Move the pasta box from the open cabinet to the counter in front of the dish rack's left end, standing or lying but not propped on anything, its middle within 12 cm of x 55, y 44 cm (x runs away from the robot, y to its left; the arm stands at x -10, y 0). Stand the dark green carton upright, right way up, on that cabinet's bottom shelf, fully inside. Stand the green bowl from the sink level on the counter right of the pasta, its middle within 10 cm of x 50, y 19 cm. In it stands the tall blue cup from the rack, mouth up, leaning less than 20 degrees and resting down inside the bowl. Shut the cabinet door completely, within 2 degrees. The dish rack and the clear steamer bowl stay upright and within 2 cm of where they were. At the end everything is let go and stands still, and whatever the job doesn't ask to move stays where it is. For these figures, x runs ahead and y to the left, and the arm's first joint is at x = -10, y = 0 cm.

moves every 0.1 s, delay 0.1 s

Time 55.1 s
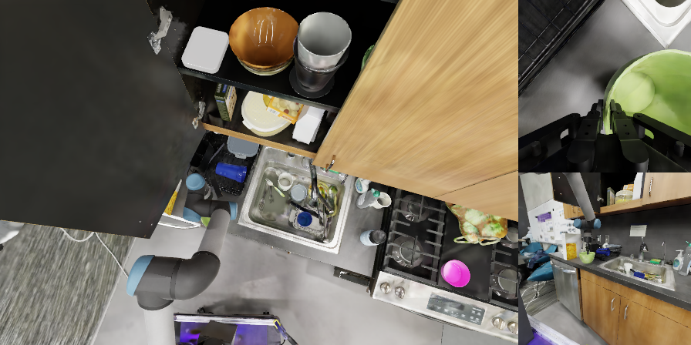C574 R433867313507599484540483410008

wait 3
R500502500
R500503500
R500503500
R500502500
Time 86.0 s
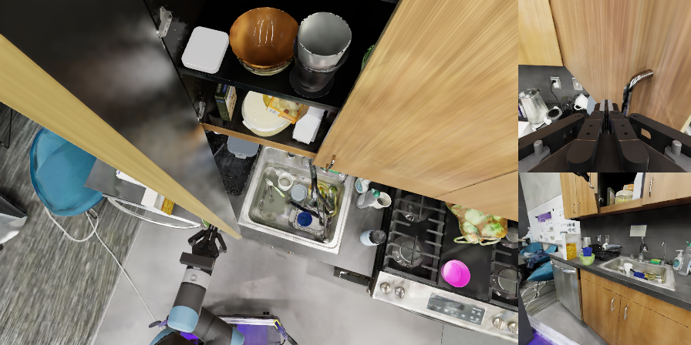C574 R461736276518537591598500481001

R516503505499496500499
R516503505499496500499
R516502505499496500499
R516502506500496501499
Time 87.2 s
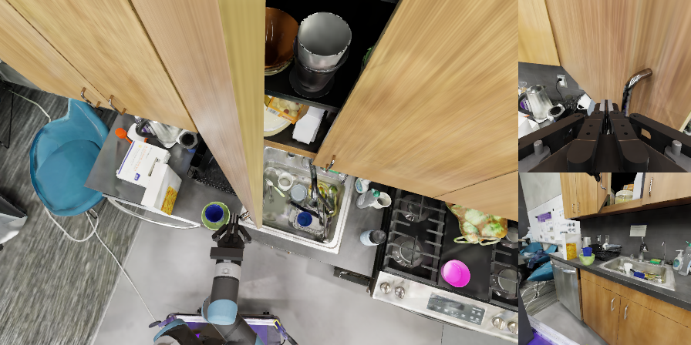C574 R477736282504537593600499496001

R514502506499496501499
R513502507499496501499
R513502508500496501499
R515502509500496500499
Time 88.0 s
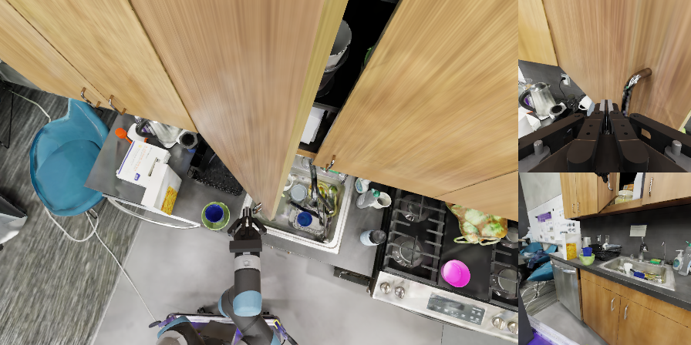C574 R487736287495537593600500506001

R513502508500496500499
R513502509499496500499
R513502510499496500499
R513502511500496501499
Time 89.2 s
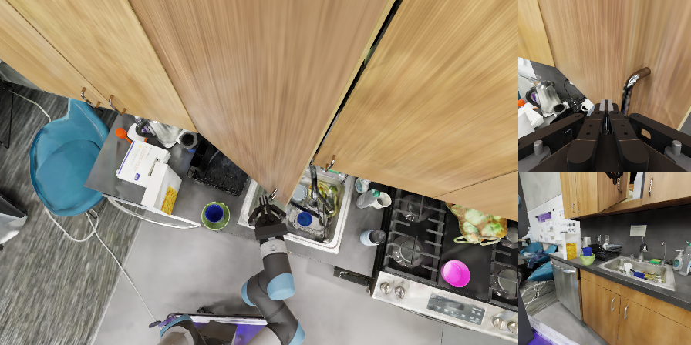C574 R500736296482537591598500519001

R506502505500498501499
R504502505
R504503505500498501499
R504503505
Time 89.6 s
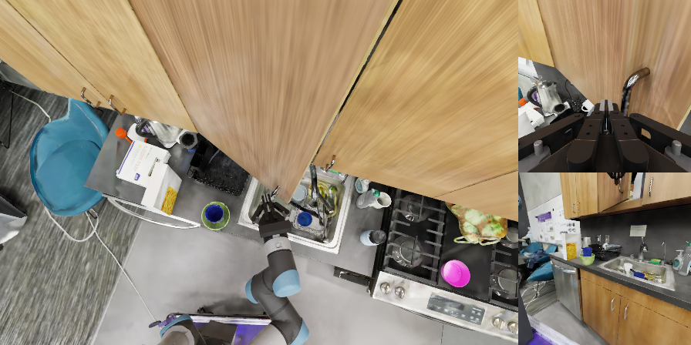C574 R502736298480537591598500521001

R504502504
R504502504500498500499
R504502504
R505503505
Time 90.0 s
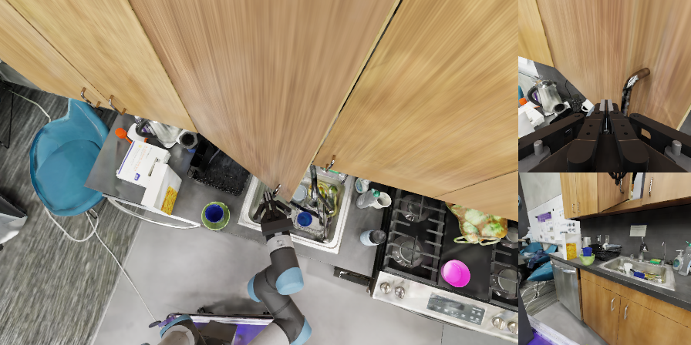C574 R503736299479537590597499523001

R505503505499499501499
R505503505
R505503505499498500499
R505503505
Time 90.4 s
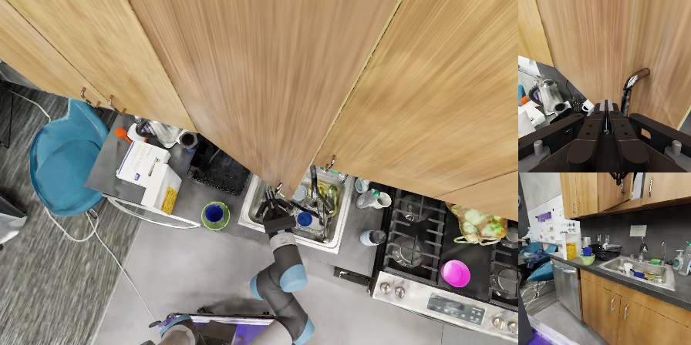C574 R504736301477537590597500524001

R505503505500498500499
R504503505
R504503505
R505503506500498501499
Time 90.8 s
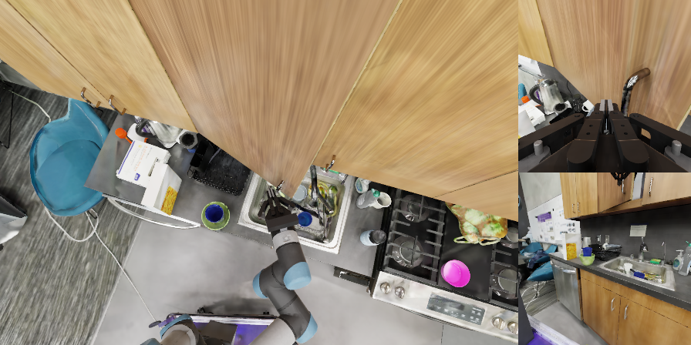C574 R506736302476537590597499526001

R506503507
R506503507499498501499
R506503507499498500499
R506503507
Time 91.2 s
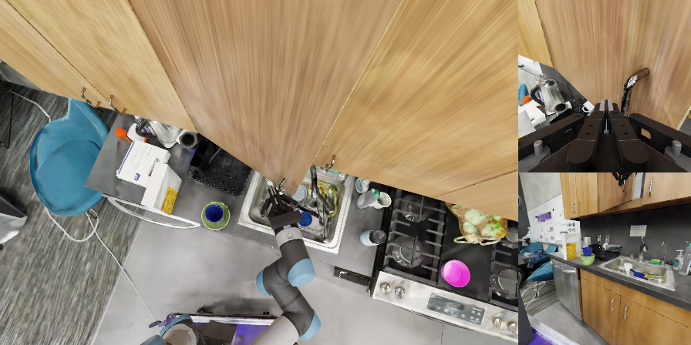C574 R507736304474537589596500528001

R506503507500498500499
R505503506
R505503507500497501499
R505503507
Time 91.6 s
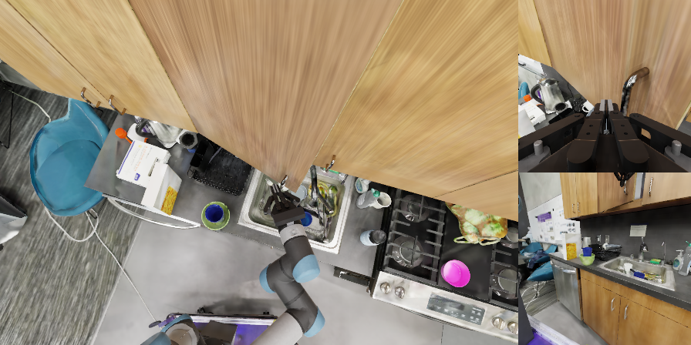C574 R509736306472537589595499530001

R504502507
R504502506499498500499
R504502507
R505498499500498500519
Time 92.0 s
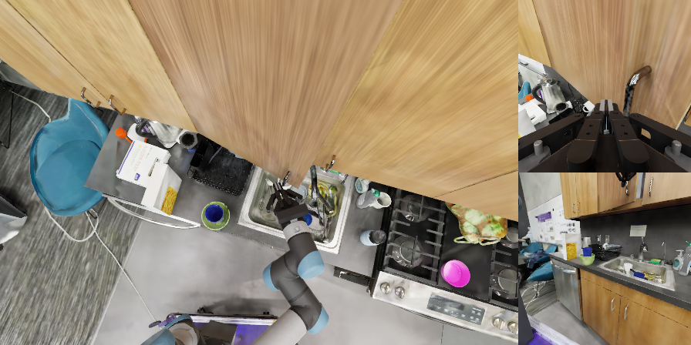C574 R511735308470538588594499533001

R505494491500499501519
R508485478500499501540
R510479471500500501540
R510478471500500500540
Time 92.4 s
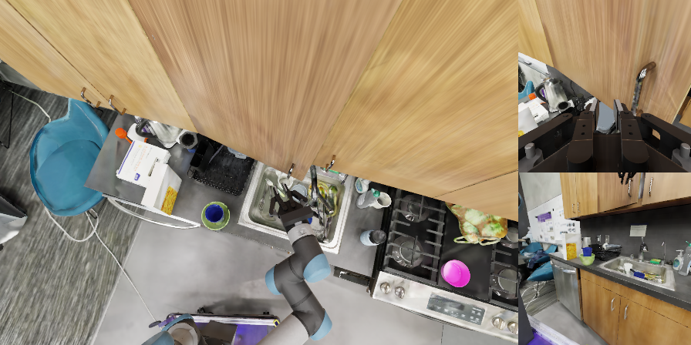C574 R514731302469537587594500534031

R508482477500500500540
R504491488500500500540
R502496495500500500530
R500500500500500500518
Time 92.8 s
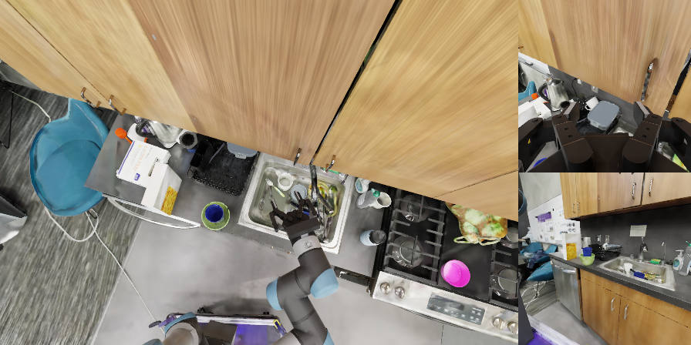C574 R516726296469538587594500533079

R499501500500500500506
hold
hold
hold
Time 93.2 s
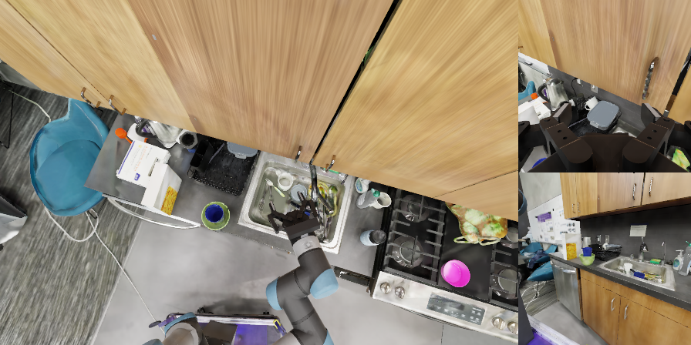C574 R516726296469538587594500533085

hold
hold
hold
hold
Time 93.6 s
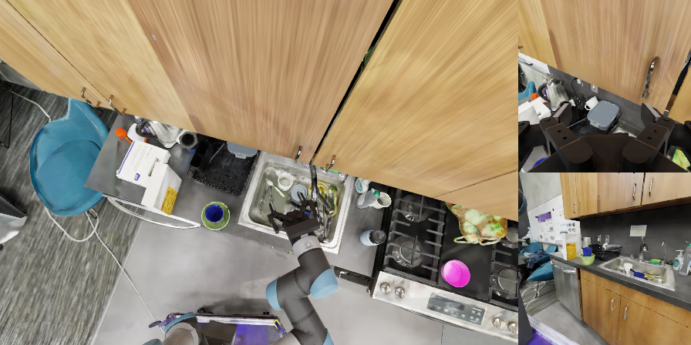C574 R516726296469538587594500533085

hold
hold
hold
hold
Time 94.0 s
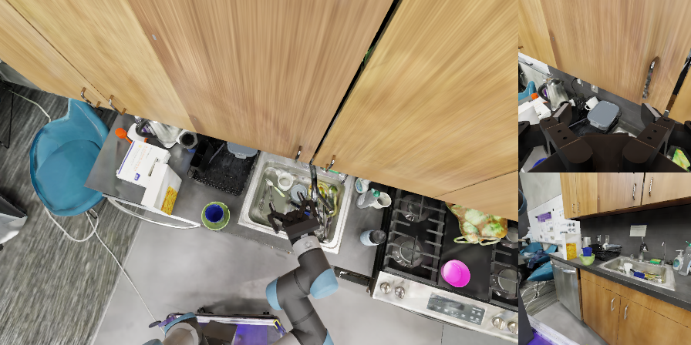C574 R516726296469538587594500533085

hold
hold
hold
hold
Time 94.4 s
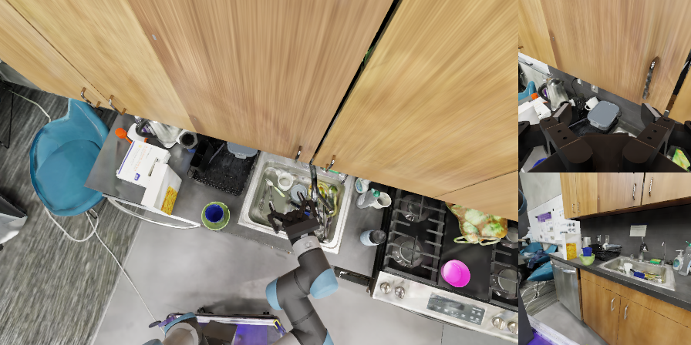C574 R516726296469538587594500533085

done
